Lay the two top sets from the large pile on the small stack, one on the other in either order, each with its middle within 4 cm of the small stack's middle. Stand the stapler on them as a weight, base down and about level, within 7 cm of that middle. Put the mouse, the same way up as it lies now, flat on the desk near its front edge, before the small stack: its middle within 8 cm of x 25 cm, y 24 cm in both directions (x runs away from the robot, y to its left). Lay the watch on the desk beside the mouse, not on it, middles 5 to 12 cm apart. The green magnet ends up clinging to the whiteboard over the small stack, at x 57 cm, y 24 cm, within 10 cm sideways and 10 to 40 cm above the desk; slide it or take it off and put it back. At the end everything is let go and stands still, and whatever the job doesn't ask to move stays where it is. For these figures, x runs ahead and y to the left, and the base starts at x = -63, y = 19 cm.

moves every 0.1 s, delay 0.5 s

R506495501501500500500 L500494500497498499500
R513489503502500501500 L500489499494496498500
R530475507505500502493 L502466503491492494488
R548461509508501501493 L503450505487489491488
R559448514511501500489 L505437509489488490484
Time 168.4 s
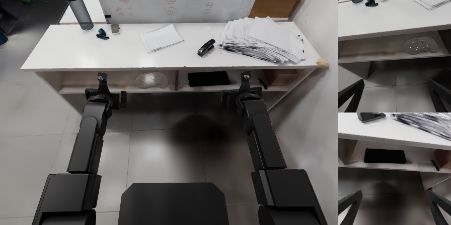C561 R573631352509554584599485499099e580608234 L440631350492552585599514501099e434609232

R558444516512500501494 L504438509488488490491
R558444516511501501490 L502455506492491493492
R559447514510501501493 L501468507497495496500
R557448514510501501489 L500488500497497498500
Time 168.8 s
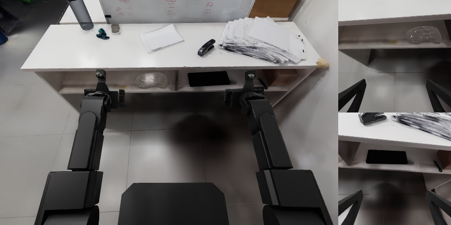C561 R577629352505553585599489501094e584607234 L440628347488568572599510508090e436609236

R560452513509501501493 L500495502
R559454513509501502490 L501496502
R561454513509502502494 L500497502
R560454512508501503490 L500497502
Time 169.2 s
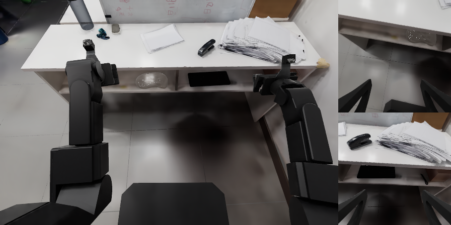C561 R598610357502541591600493501081e597602236 L441609349488581557598500520075e442607250

R560455512508501503493 L500497502
R556460515507502502491 L500498501
R549466519506503502495
R530481528503502502500
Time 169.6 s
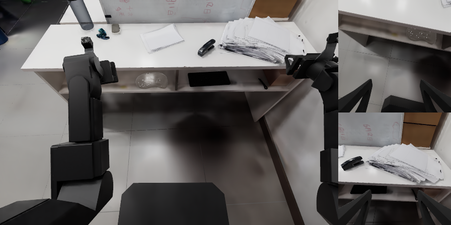C561 R618592362499528596600496503068e609593240 L441608348488583555598500522074e442606252

R517493534
R505501529
R503503520
R502504509
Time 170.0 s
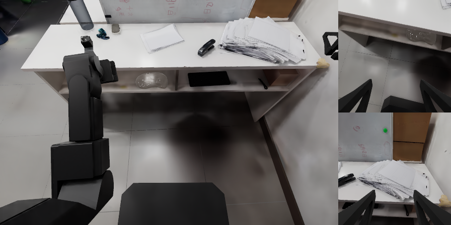C561 R637575368497516599600498503056e619583248 L441608349488582555597499522074e442606253

R500502505
R499500502
R499499502
R499499502
